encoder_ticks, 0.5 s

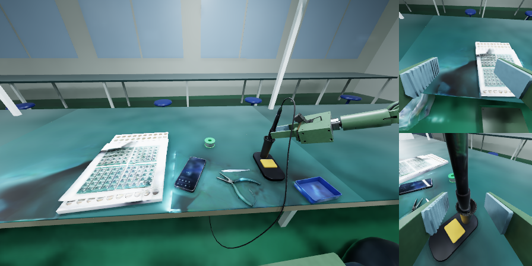R joints 66 21 -52 -114 122 33 -11, 524 -363 131, 64 58 -51, 67 -74 0, 55. L joints -127 27 70 -139 -110 73 -54, 416 469 266, 78 1 -63, 1 -100 0, 86. Torso joints 430. Base. Head -6 30. Camera 129 -7 387, 85 -11 -52, -12 -99 0
2797,2292,1455,746,3437,2427,1924,55,608,2357,2849,468,797,2877,1430,86,430,0,0,2048,1982,2389

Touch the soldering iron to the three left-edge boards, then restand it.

2965,2178,1452,751,3451,2636,1918,56,608,2357,2849,468,797,2877,1430,85,430,0,0,2048,1982,2388
